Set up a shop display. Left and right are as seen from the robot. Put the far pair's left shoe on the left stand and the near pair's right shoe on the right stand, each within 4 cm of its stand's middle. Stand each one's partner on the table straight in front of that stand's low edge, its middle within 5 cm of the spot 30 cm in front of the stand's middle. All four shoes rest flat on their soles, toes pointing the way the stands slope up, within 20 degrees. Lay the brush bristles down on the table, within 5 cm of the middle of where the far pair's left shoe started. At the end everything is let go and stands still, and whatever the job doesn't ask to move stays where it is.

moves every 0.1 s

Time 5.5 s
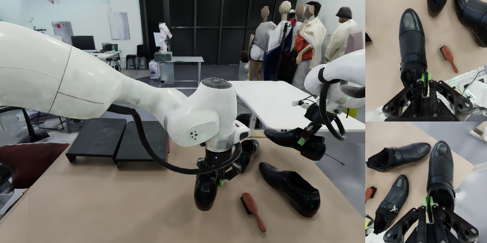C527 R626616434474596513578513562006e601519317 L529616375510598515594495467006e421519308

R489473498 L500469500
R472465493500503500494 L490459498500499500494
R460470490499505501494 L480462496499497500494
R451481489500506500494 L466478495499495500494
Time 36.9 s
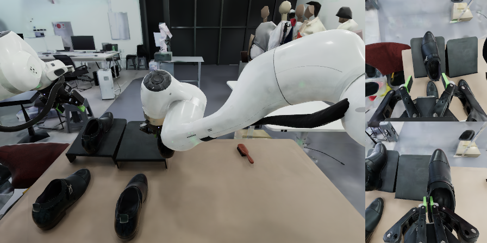C527 R473600428488579560599505513006e573527320 L388583444515586548599488491081e393511295

R448502524502503500494
R449505523503503499494
R453509522502502499494
R457510520502502499494
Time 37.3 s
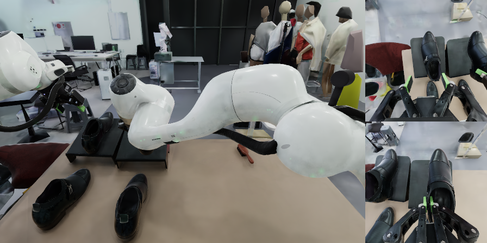C527 R452603436490577563599505509006e557544329 L388583444515586548599488491081e393511295

R471514515
R481518511
R492518505
R499515503
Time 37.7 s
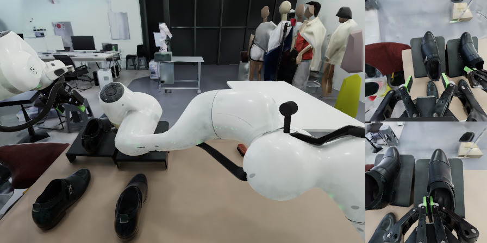C527 R445609440491577563600505508006e549556331 L388583444515586548599488491081e393511295

R501508500500500499530
R500505499500500499530
R499503499500500499528
R500505498500500499520
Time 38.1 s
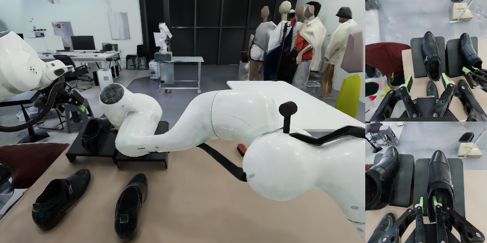C527 R445610440491577563600505508024e549557331 L388583444515586548599488491081e393511295

R500505499500500499512
R500505500500500500505
R500505499
R500504499
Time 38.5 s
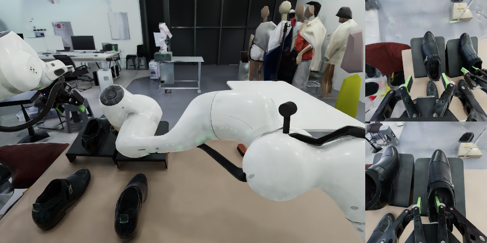C527 R445611440491577563600505508036e549557331 L388583444515586548599488491081e393511295

hold
hold
hold
hold
hold
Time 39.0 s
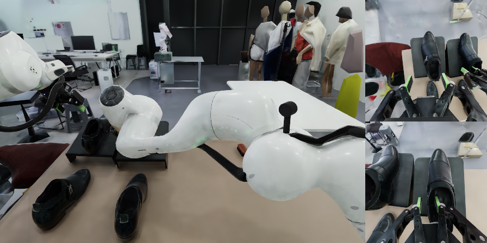C527 R445611439491577563600505508036e549556331 L388583444515586548599488491081e393511295

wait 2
R500485500
R500471500
R500454497
R499451494
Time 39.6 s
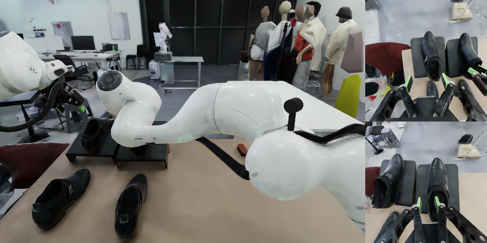C527 R445597439491576564600505508036e549553329 L388583444515586548599488491081e393511295

R499455485499500499540
R500461478499500499540
R500478467500500499540
R501492463500500500534
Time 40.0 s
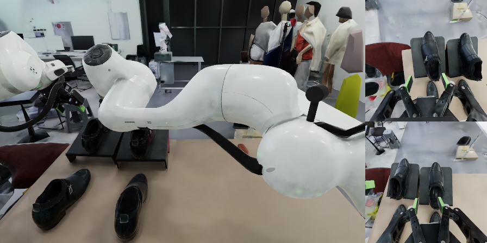C527 R445583428492577563600504508059e551545324 L388583444515586548599488491081e393511295

R501503466500500500526
R502501475500500500518
R501501488500500500511
R499501496
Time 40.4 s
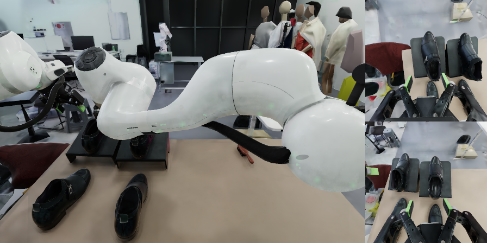C527 R445583419492577563600504508081e555537319 L388583444515586548599488491081e393511295

hold
hold
hold
hold
hold
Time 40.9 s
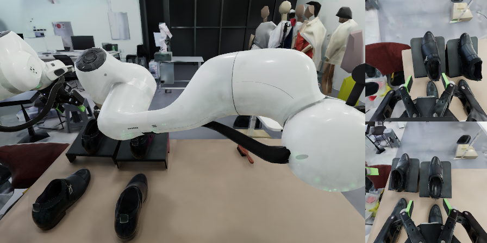C527 R445583419491577563600505508081e555537319 L388583444515586548599488491081e393511295

hold
hold
hold
hold
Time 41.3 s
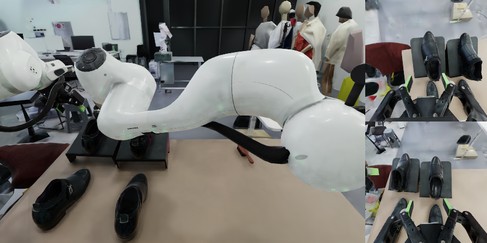C527 R445583419491577563600505508081e555537319 L388583444515586548599488491081e393511295

hold
hold
hold
hold
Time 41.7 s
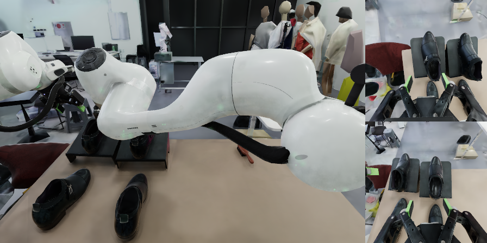C527 R445583419491577563600505508081e555537319 L388583444515586548599488491081e393511295

hold
hold
hold
hold
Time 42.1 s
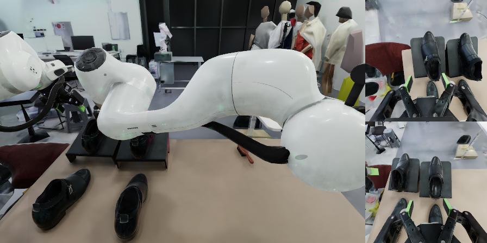C527 R445583419491577563600505508081e555537319 L388583444515586548599488491081e393511295

done
